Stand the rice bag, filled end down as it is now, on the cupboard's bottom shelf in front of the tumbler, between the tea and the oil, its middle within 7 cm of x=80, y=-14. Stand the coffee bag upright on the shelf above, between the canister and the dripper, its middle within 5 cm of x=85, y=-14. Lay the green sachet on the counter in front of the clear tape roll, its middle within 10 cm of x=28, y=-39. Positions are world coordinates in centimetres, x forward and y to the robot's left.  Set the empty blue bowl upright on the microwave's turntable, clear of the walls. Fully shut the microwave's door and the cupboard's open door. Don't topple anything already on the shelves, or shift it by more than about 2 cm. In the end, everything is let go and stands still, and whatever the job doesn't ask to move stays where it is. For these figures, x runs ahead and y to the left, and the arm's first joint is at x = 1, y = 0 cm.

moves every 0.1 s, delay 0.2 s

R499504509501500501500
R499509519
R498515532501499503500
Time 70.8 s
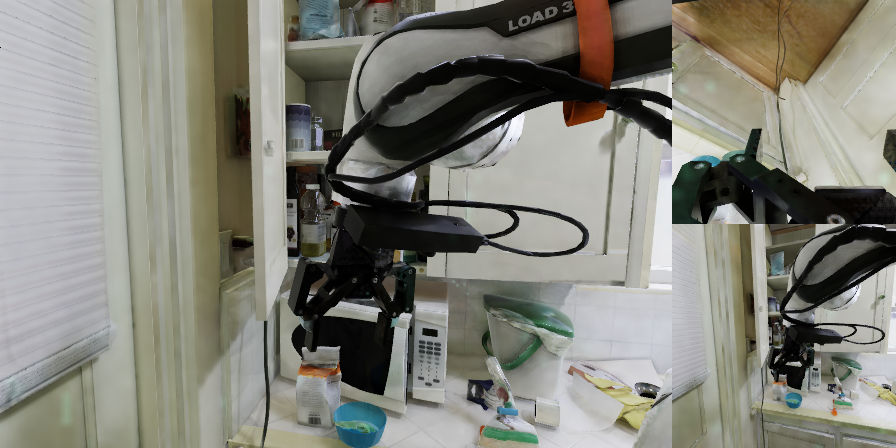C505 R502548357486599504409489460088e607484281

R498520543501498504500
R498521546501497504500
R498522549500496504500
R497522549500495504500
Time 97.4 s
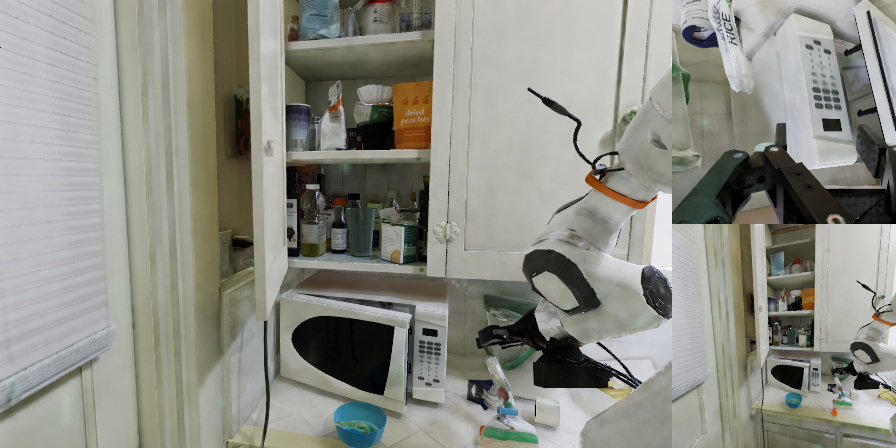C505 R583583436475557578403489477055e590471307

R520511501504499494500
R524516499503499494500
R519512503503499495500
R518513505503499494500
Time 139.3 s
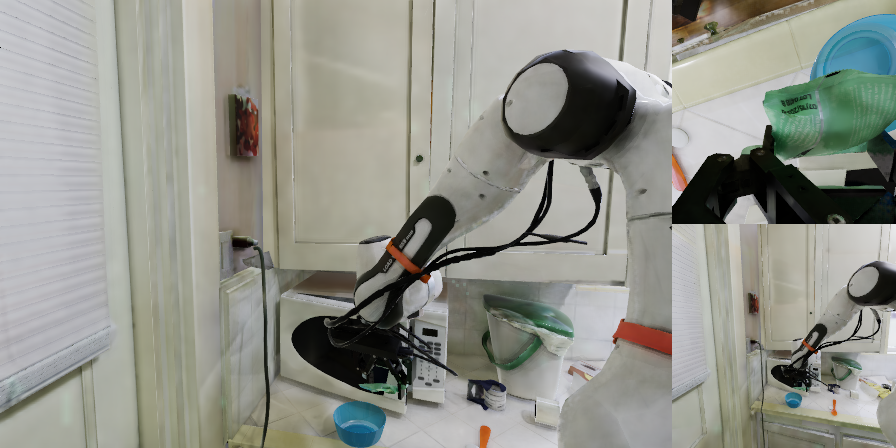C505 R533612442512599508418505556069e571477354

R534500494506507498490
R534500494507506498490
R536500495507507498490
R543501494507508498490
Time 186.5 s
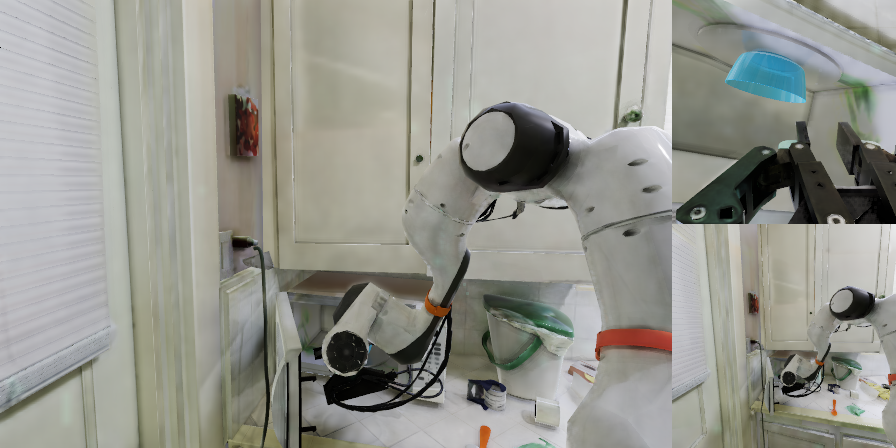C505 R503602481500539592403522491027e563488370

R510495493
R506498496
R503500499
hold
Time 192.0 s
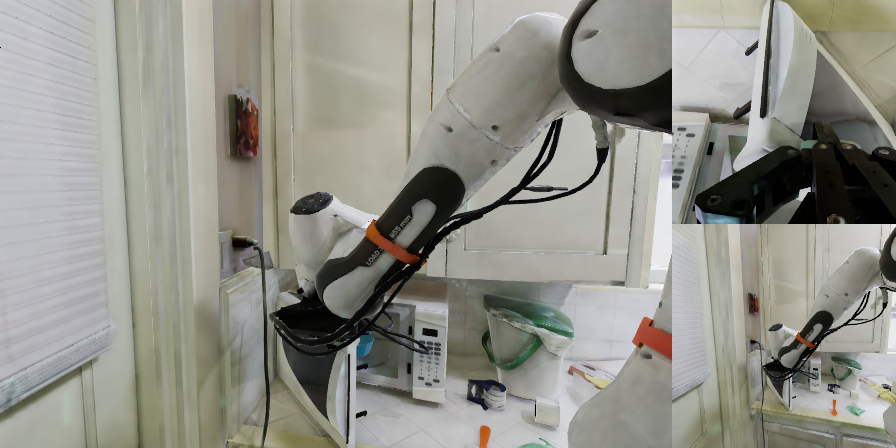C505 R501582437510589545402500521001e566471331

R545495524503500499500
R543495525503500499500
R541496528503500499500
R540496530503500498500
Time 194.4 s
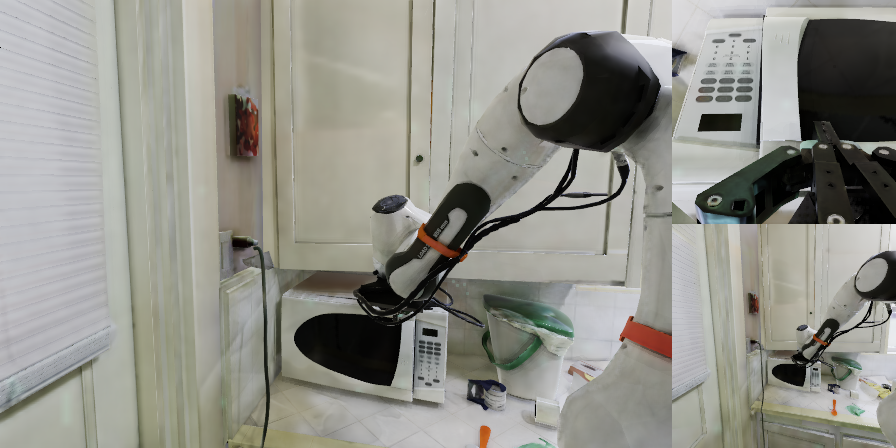C505 R537582475514586550405498531001e573474349

R504498508501497497500
R504498507501498497500
R504498507501498497500
R504498507501498497500
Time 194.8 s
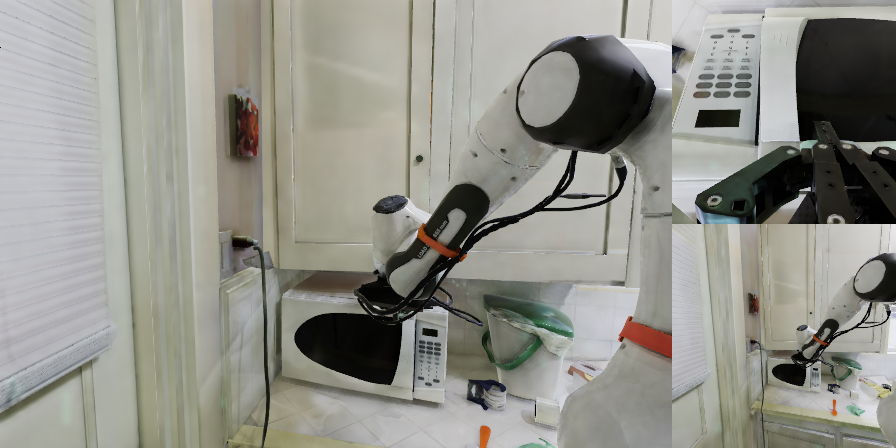C505 R537582476514586550405498531001e573475350

R503499506501498498500
R503499506
R503499506
R503499506
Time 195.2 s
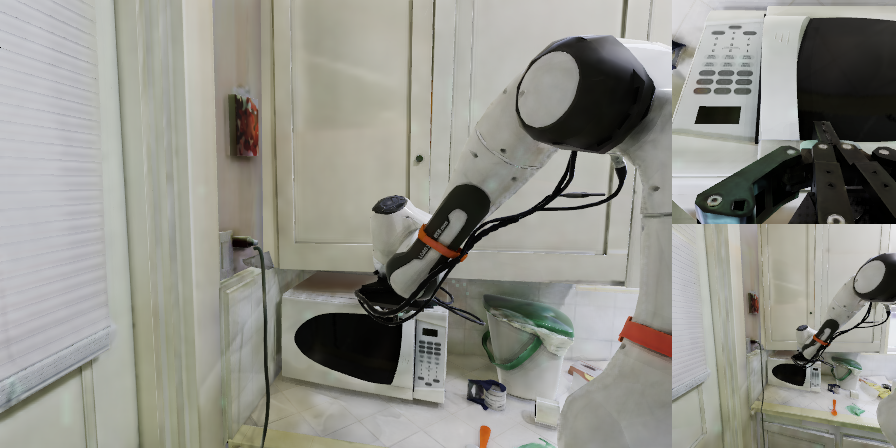C505 R538582477515585550404499529001e573475350

R503499506
R503499506
R503498506
R503498506
R503498506
R503498506
R501495497
R498492489
R495485476500500499514
R492478464500500499508
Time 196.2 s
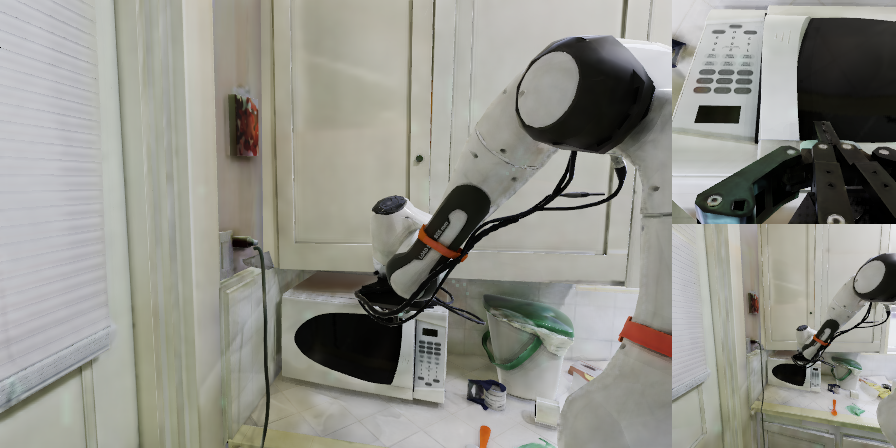C505 R538582477515585550404500529001e572474349

R492478459
R494468447499501500531
R497460440499502500535
R500454438499502500540
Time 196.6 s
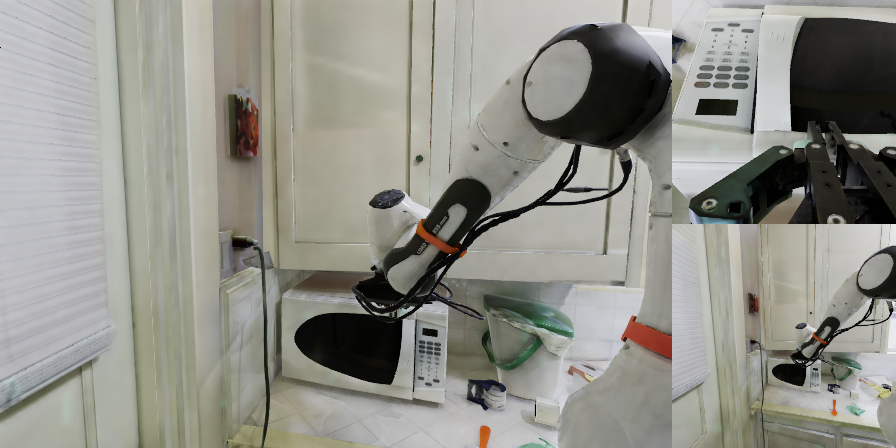C505 R534575471514585552404499527017e572472340

R502453437499502499540
R503462444499502500540
R504472452499502500540
R505487464498501501539
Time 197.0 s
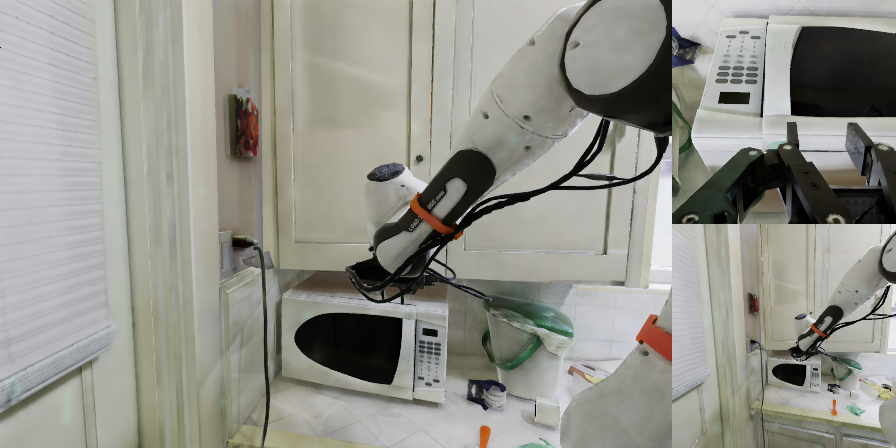C505 R533560459515584552404500528054e571470326

R505498474498501501529
R505504480497501501520
R503507484497501502511
R502506485497501502500
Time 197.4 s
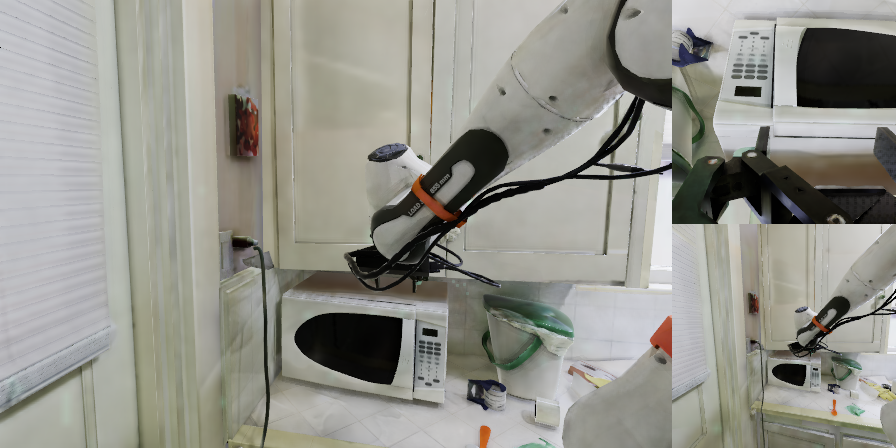C505 R534557455516583553404501527087e572470318

R501505485498501502500
R500503487
R501501490
R501499493
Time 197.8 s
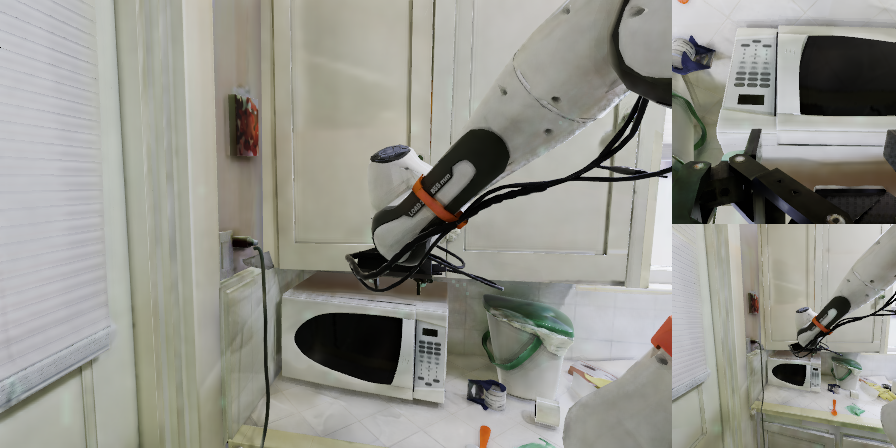C505 R534559453515585551404500528088e572470317

R501499497
hold
hold
R500501502
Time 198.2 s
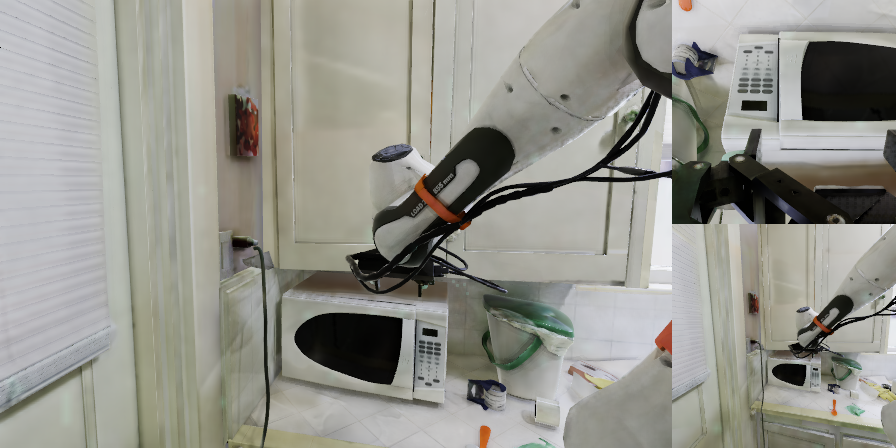C505 R535558451515585551404500528088e572470315

R499501502
R499501502
R499501502
R499501502
R499501502
R499501502
R499501502
R499501502
R499500502
R499499502
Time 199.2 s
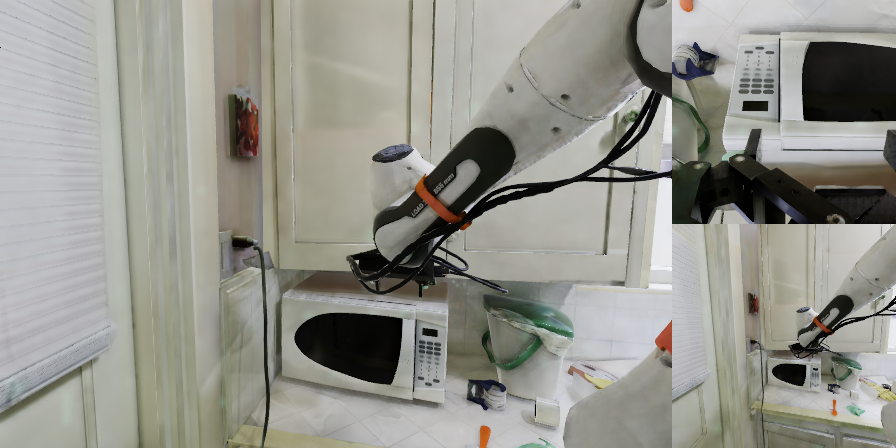C505 R535559451515585551404500528088e573470315

R499498502
R499498502
R499499502
hold
hold
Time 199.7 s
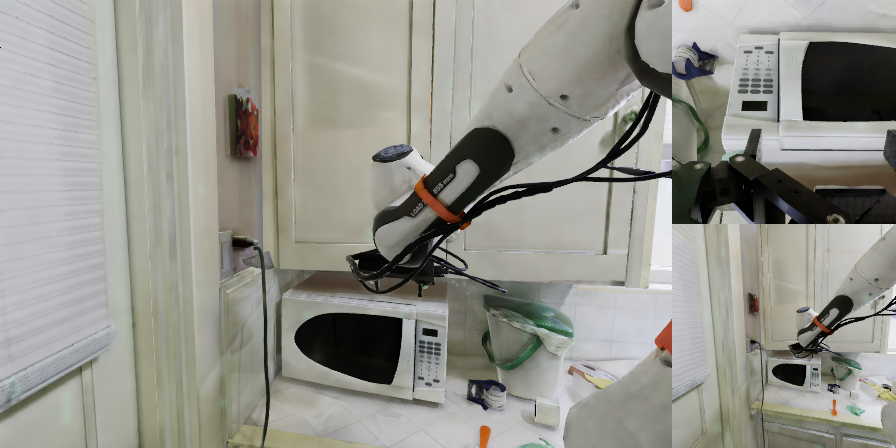C505 R534558451515585551404500528088e572470315

hold
hold
hold
hold
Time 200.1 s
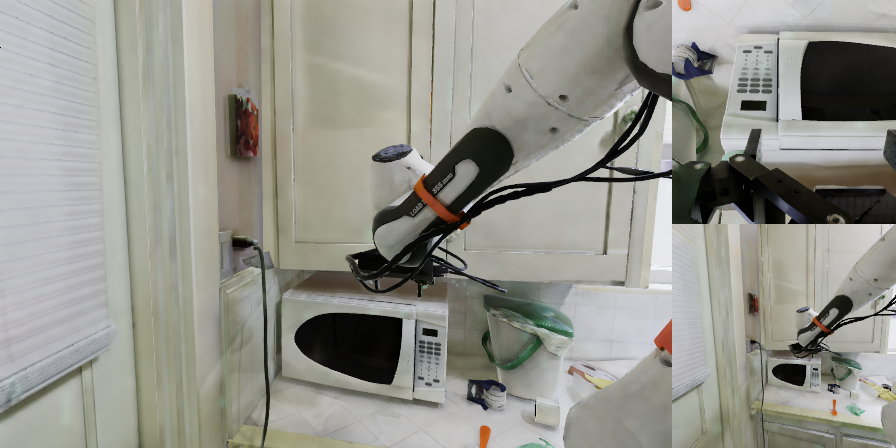C505 R534558452515585551404500528088e572470316

done
